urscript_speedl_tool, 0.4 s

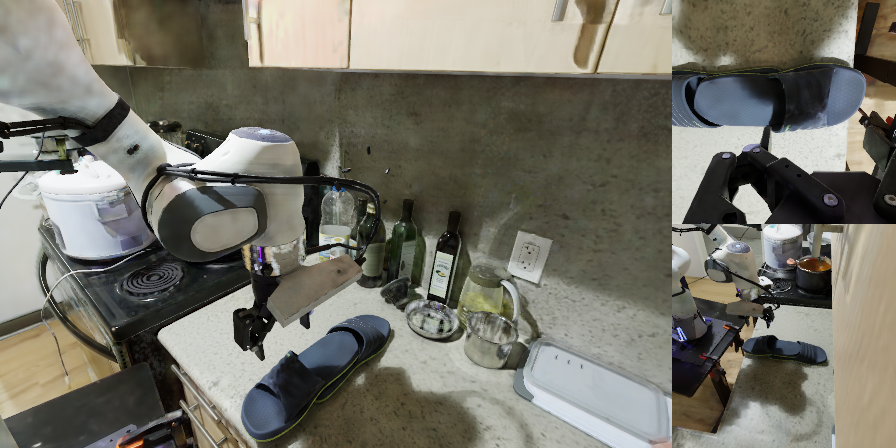R -75 406 425, 4 100 9, -72 9 -69, 87. Camera 574, 1 41 91, 100 -3 0

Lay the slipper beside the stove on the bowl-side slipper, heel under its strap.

speedl(in_tool([0.000, 0.000, 0.000, 0.00, 0.00, 0.00]), a=5)
rq_move(0)
